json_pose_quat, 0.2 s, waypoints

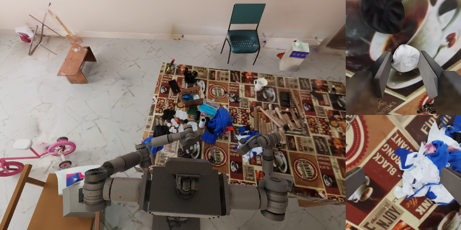R 373 -418 130, 28 0 -96, 62 -76 18, 80. L 384 -69 33, -4 -15 -99, 61 -79 10, 27. Camera -121 45 1331, 52 3 -86, 6 -100 0
{"right": {"position": [0.373, -0.418, 0.130], "rotation": [0.050, 0.930, 0.340, 0.131], "gripper": 0.080}, "left": {"position": [0.384, -0.069, 0.033], "rotation": [0.066, 0.944, 0.321, -0.045], "gripper": 0.027}}

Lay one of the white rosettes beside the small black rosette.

{"right": {"position": [0.373, -0.419, 0.130]}, "left": {"position": [0.386, -0.066, 0.024], "rotation": [0.060, 0.944, 0.322, -0.041], "gripper": 0.016}}
